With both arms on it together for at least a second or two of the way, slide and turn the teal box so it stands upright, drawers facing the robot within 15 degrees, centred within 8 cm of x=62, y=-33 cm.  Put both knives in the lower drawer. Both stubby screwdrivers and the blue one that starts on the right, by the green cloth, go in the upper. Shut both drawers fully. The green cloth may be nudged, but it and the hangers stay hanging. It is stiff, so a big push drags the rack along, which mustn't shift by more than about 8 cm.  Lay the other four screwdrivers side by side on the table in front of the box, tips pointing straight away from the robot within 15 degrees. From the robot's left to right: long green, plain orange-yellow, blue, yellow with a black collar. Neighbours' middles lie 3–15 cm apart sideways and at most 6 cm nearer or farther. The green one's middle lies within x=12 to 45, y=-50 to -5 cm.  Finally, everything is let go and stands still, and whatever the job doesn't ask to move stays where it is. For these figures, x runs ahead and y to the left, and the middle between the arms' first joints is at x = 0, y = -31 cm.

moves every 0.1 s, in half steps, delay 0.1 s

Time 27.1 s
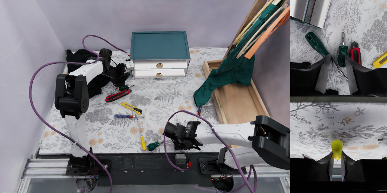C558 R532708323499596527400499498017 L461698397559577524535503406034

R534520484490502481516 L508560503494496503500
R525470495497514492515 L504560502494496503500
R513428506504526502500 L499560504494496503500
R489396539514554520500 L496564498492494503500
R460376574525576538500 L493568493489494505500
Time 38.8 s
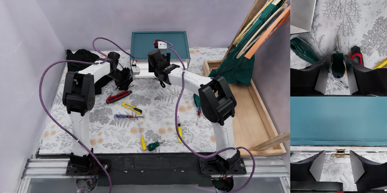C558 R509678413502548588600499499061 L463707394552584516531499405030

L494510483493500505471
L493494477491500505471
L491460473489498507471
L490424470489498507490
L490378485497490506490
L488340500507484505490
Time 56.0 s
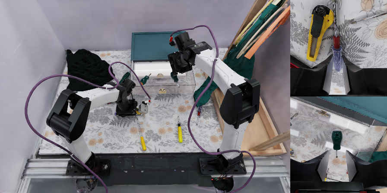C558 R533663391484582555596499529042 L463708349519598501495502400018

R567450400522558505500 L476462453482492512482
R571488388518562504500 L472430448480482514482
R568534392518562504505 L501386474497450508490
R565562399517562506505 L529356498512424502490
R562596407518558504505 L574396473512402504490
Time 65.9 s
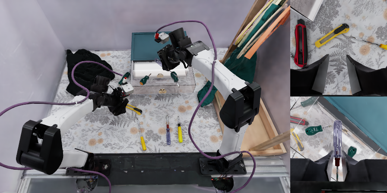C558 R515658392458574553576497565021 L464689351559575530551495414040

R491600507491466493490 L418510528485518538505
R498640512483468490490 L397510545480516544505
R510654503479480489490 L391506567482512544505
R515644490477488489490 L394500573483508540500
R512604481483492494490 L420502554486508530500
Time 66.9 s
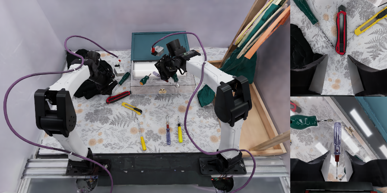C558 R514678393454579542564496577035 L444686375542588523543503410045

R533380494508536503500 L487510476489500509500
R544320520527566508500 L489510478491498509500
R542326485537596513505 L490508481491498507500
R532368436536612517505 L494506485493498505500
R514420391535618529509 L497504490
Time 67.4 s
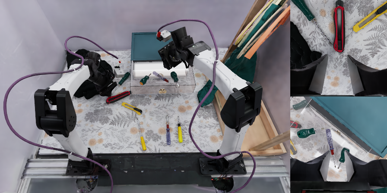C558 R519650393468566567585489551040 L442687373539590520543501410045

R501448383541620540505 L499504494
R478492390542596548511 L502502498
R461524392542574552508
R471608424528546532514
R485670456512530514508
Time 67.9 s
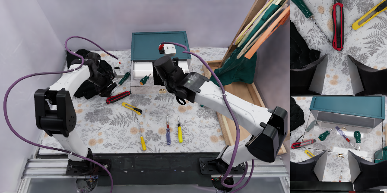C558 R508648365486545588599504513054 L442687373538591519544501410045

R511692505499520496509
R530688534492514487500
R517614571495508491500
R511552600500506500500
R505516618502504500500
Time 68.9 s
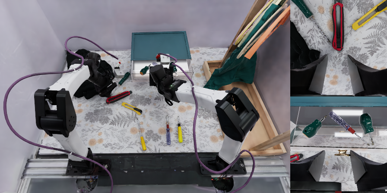C558 R510675394497546589600502503063 L442687373538591519544501410045

R513532590491500491500
R514532582489500491500
R515534570491500491500
R514534562491502493500
R516534546491502493500
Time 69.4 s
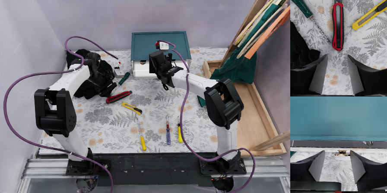C558 R510674411497545589600502502063 L442687373538591519544501410045

R516534536491502493500
R515534524493502495500
R517534522495502495500
R519530523498504500500
R519522525502508500500
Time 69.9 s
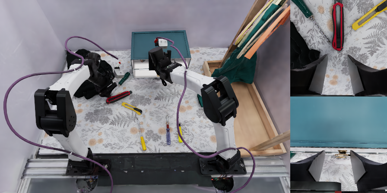C558 R509675414498547588600500503063 L442687373538591519544501410045

R508466515527510513500
R499408506549512524500
R501478474548508518500
R503546442539504509500
R515636447517502494500
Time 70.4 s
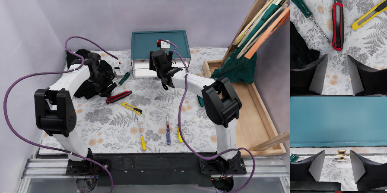C558 R510674411497532595600506501063 L442687372538591519544500410045

R521704464494502481500
R519654512494504485500
R521600539495506489500
R522540535501506496500
R516496532506506501500
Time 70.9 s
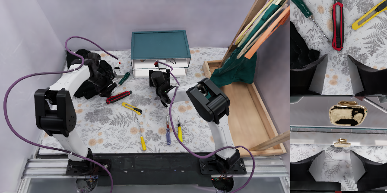C558 R510699409499535594600498502063 L442687372538591519544500410045

R512494520
R510512503
R510518501
R510520501
R510520501
R510518499
R510516499
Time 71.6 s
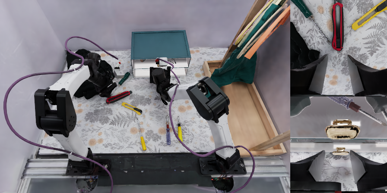C558 R511697411499532595600500501063 L442687372538591519544500410045

R508510499
R506506499
R504504499
R502504498
R502504498
R502504498
R502504498
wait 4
L513518524508498499500
L528536546514496500500
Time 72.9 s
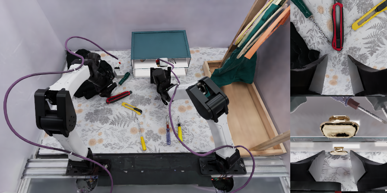C558 R512698412500533594600499501063 L442687372538591519544500410045

L542564550510498499508
L554580547508502499508
L546574536506502501506
L535562527506500503500
L523540523508498503500
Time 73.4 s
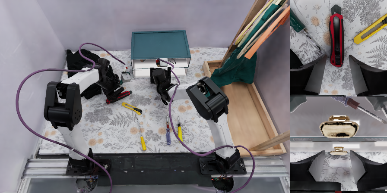C558 R512698412500533594600499501063 L450703375539591516543497410053

L517526524508498503500
R500502498498500500482 L511518522508498503500
R500502498498500500482 L507514521508498503500
R500502498498500500460 L506512519508498503500
R500502498498500500465 L506510517508498503500
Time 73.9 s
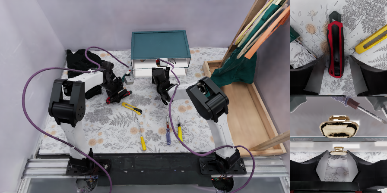C558 R512698412501533594600498499039 L452707377540590517543498410053

R498496500502500502473 L506512515506500503500
R496492501503500504473 L505514511505500505500
R499472480509504507473 L501516504501500504460
R497452457515508512490 L500518500499500506460
R502458418513508510490 L498504486493500505460
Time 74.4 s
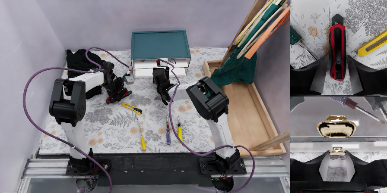C558 R512698410501532595600499500039 L453708378540590519543500410037

R510466390507510509490 L495490475489500507463
R514472377505510509490 L494458467485500508463
R514478373505510507490 L491424459483500508463
R510482372503508506490 L492374467489500507490
R510486374501506504490 L496330485
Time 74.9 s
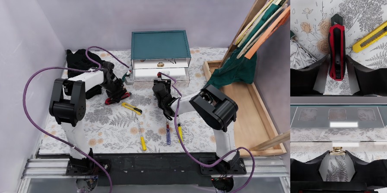C558 R513698386500532595600499500039 L452705373538592509543491410037

R507490394500502502490 L517288542530500500490
R507494412498500498490 L534270585553502495490
R505496446 L585342595557514495490
R504496470 L628420589551526496490
R517508480495506495525 L659482569544534500490
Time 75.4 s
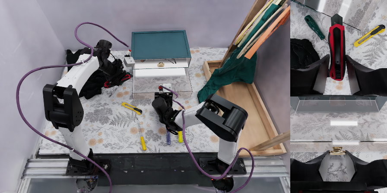C558 R514698372500532595600499500039 L461674385543586527538510408037

R529522478489508491525 L670506570544536502490
R558552423465510475524 L660504575546532500490
R577572373444510465500 L653488580549528498490
R525522338430502477500 L622476570545522498490
R468464323422496492500 L594476554536518499490
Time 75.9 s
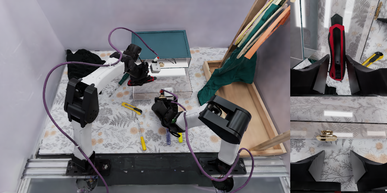C558 R520705360507548587599488498063 L492684389549583525515520403037

R434444310410492495493 L553472541531510498490
R417434300400492497493 L525464540526504499490
R421434282390490494490 L515458542525502497490
R435440268384488489495 L511458540524500499490
R445454283393488486493 L511458538523500497490
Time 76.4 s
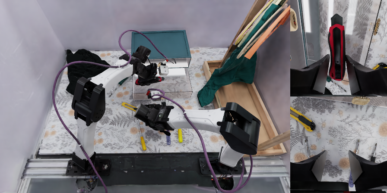C558 R498691333494582557599497515053 L497686389550583525511523403037

R456470307405488484500 L511458538523500497490
R476482356429492485495 L512460534521500497490
R481480395449494489500 L509470523514500498490
R499482431469498492500 L505482511508500499490
R506484454481500493500 L504492501
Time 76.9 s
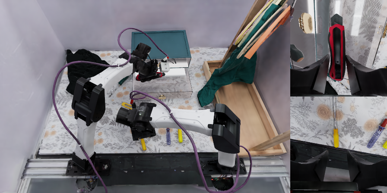C558 R488687311495597522597500523047 L498681395551579533512532406037

R508488467487502494500 L502496496
R508490473490502497500 L501498496
R505488476492500497500 L501498496
R503488478494500497500 L498498498
R502490482 L498498498
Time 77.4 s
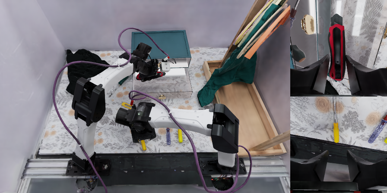C558 R489687309497598518597499523047 L499681394551579533511532406037

R500492488 L498498498
R503498494 L498498498
hold
hold
L498498498
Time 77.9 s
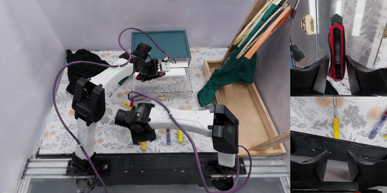C558 R489686307498599516597499523047 L499681394551579533511532406037

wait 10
L502496498
L502496498
hold
R478524511503496508500 L498520514503500506490
R461548519504492517500 L498544528504498513490
R473580523503492510500 L505580539504498517490
R497606520500494500500 L510618548501498520490
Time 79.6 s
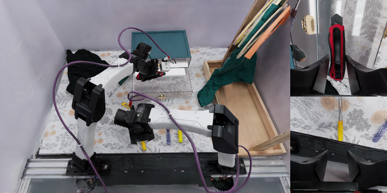C558 R485689308491598518597504524047 L499681396550579535511534407037

R512604516497496494500 L503650527493498521490
R516588516497498494500 L492656503487498523490
R510560513 L489616491492500517490
R507544509498498498500 L491584491496500514490
R507534507 L495564493497500510516
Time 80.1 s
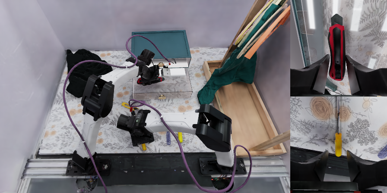C558 R487703310494598517597501525047 L498698398544585530510529405037

R509532505 L497556496497500510516
R514532504 L495510493501500506516
R518532504 L491468489506498503500
R518532504497498494500 L498416486511490491500
R520532503497498494500 L502366484515482480500
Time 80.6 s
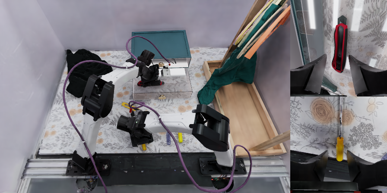C558 R486706310494598518597502526047 L499695398545583533510532406052

R522530501497500492460 L472380448498470469500
R526526499495500491460 L442424414477460461500
R533506496495500489464 L390496417449444459500
R537488495494500487483 L353538451433430459500
R543458491494500485483 L336556509429420459500
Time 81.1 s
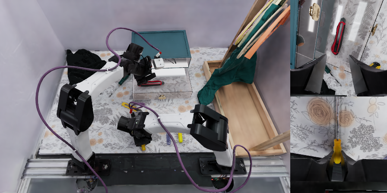C558 R486708310495598517597501526018 L487672388555573540538521410052

R548428490494500483483 L331572529425416458500
R518386504498508502490 L343576532433424459500
R481350520505514521490 L352580538439430460500
R528384536505528521490 L383580533451446470500
R587438543503542510490 L410574525463458477500
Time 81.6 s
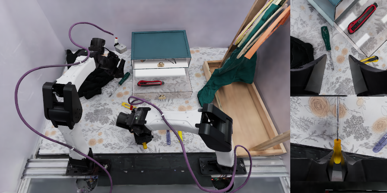C558 R486692311492598518597503523018 L452678399551573545578484439052

R625494534497542494490 L459560507473476487500
R622524524492538485490 L493548495479490491500
R567520509495522489490 L507540493483496494500
R536508501497512494490 L507540493485498494500
R518496500500506498490 L507544493484498496500
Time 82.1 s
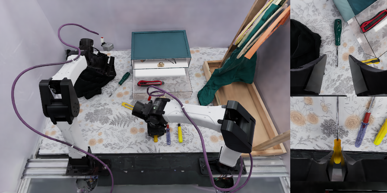C558 R503693316500599517600499504018 L446679401550573546582477448052

R516494500 L505546491484498496500
R516494500 L503544492486498498500
R516494500 L503530492490498499500
R514494500 L503512494
R512498502 L501502494
